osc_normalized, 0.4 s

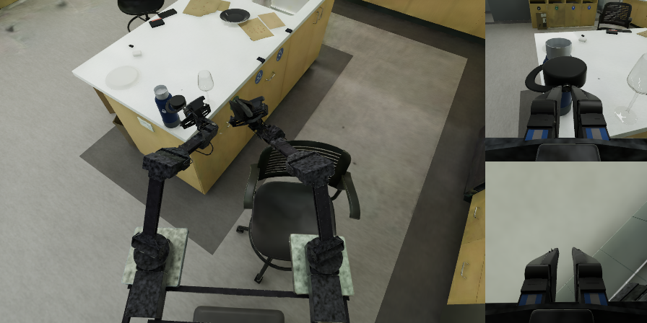R 426 19 483, -3 52 85, 1 85 -52, 18. L 614 256 244, 73 67 -15, 68 -73 3, 11. Camera -177 -20 1112, 51 1 -86, 2 -100 0

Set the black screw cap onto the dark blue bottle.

[0.001, 0.002, -0.002, 0.001, -0.001, -0.006, 0.49, 0.059, 0.044, -0.054, 0.042, 0.007, 0.093, 1.00]
